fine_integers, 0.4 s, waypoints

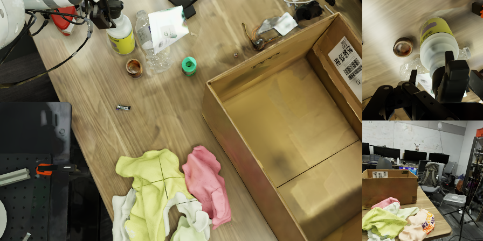R 327 516 192, 21 -1 -98, 5 100 0, 69. Camera 494 0 1089, 0 25 -97, 100 -1 0
32734,51614,19191,666,29331,-103,6936

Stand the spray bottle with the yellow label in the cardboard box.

32642,51499,19383,669,29319,-88,5486
